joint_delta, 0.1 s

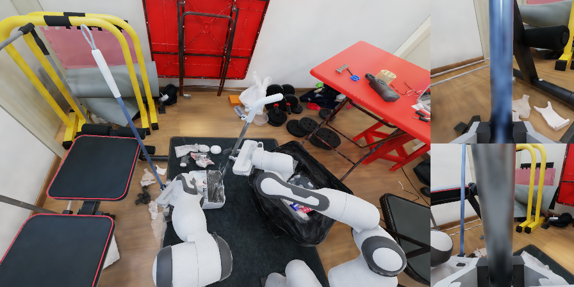R joints 107 -43 -78 -126 2 172 -3, 603 -25 490, 51 76 -40, 82 -57 -2, 18. L joints -20 21 20 -127 106 135 -97, 595 346 180, 55 73 -41, 77 -64 -10, 17. Camera 177 237 1203, 56 -21 -80, -17 -98 13

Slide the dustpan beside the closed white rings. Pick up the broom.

R505510495502500498502482 L499495499490497500497483
